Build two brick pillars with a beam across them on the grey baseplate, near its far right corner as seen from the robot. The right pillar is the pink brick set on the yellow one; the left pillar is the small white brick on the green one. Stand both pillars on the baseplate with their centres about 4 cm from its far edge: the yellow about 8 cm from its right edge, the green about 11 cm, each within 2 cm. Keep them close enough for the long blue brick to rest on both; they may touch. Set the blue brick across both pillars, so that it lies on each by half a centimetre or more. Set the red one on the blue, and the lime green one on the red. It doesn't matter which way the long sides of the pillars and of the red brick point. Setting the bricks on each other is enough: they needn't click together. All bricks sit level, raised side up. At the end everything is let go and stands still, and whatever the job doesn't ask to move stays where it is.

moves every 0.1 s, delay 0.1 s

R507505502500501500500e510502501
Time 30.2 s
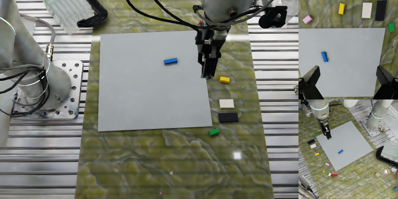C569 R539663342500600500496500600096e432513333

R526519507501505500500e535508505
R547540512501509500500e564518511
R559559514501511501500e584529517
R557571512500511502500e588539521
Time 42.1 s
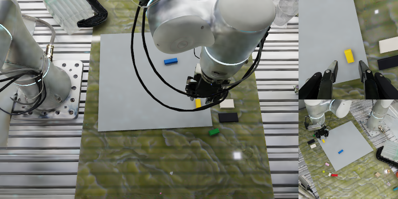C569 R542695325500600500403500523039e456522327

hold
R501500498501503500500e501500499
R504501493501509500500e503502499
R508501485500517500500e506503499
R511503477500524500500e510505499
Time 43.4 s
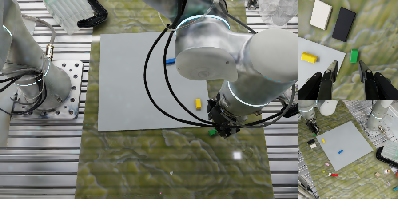C569 R553696303500600500462500592039e465526327

R503502494500504500500e504502500
R501501498
hold
hold
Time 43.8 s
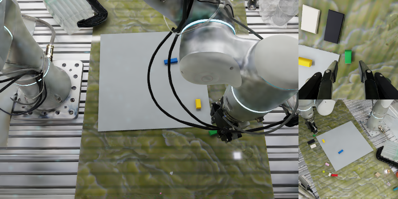C569 R555696301500600500468500595039e467528327

hold
R499507500
R499513500
R497514500
R496514500
R497513500
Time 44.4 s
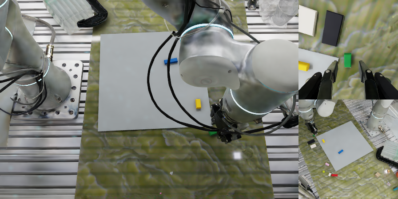C569 R555699301501600500468500595039e469529327

R497511501500500501494
R497509501500500501494
R498506500500500500488
R498504500500500500494
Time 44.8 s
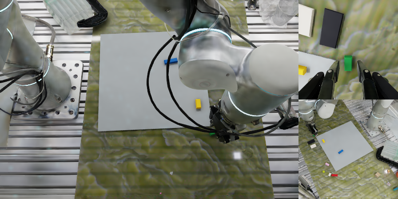C569 R555703301501600500468500595032e471531327

R498502499500500501489
R498502498500500501494
R500501498500500500494
R500501499
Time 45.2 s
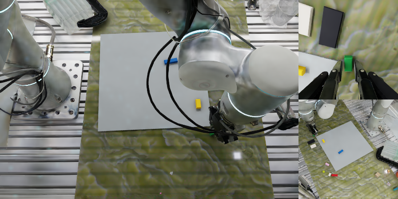C569 R555703301500600500468500595021e472531327

R500502499
R499504499
R498504499
R498503499
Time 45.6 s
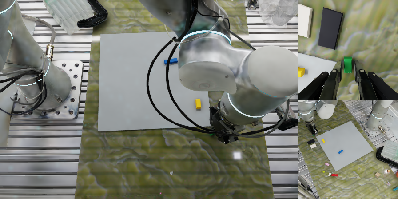C569 R555704301500600500468500595021e472531327

R499501499
R499501499
R499501499500500500480
R498501499500500500480
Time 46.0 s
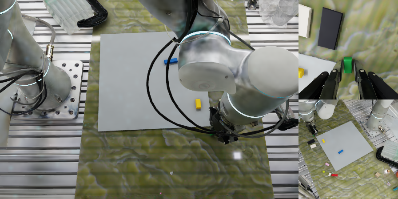C569 R555704301500600500468500595020e472532327

R499500499500500500481
R498500499500500500486
R499497500500500500486
R499495500500500500486
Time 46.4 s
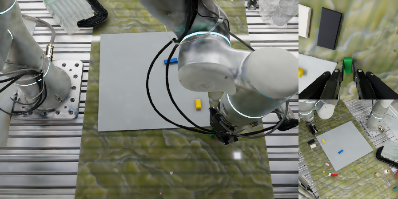C569 R555704301500600500468500595015e472531327

R500491500
R501488500
R502486500500492500490
R502485500500483500490
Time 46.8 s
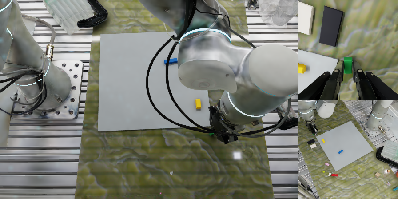C569 R554702301500600500465500594015e470530327

R503485501500481499490
R505485502500481499490
R503490502501490499490
R503495502
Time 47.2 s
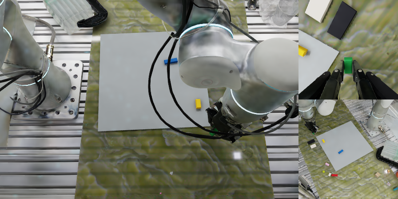C569 R554697300499600500443500582015e467528325

R503497501
R503498502
R503498502
R502498501
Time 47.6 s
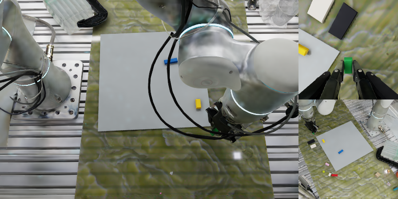C569 R554697300500600500442500582015e466528324

hold
hold
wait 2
R499501504500496500490e500500502
R497501515500488500490e498498504
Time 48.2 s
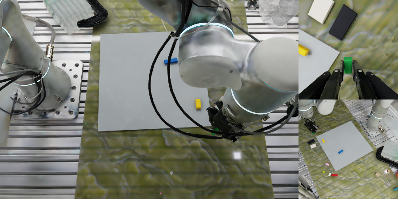C569 R554696301500600500441500581015e466527324

R493502529499478500490e495496506
R486504543500469501490e492494509
R480505554501463502490e490493510
R477505556500461501490e489492511
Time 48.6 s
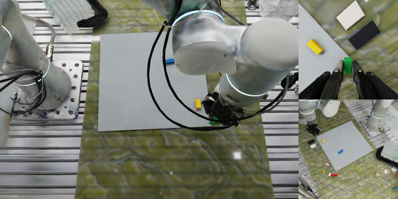C569 R553696309501600500420501560015e464526326

R476504554500461500490e488492510
R473504549500465501490e489493509
R476504538500473502490e491495507
R484503524500484501490e495497504
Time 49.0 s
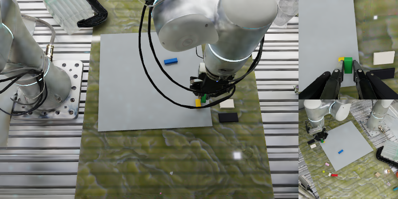C569 R546697329501600500400501509015e460523330

R492502510500494500490e498499502
R495502502
R496501499
R498501499
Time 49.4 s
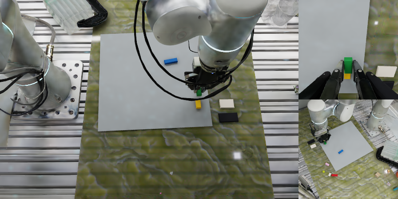C569 R543698335501600500400501494015e459523331

R498501499
R498501499
hold
hold
hold
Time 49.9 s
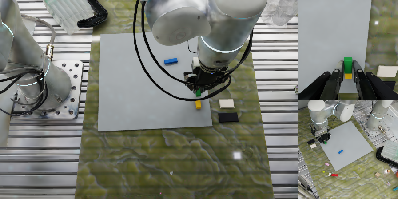C569 R542698335500600500400500494015e459523331

hold
R500505500
R501509500
R499512500
R497512500
R497509499
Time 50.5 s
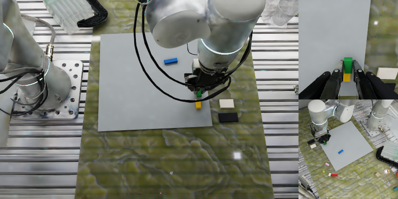C569 R543700335501600500400501494015e461524331

R498507499
R499505500
R499504500
R499502500500500501514
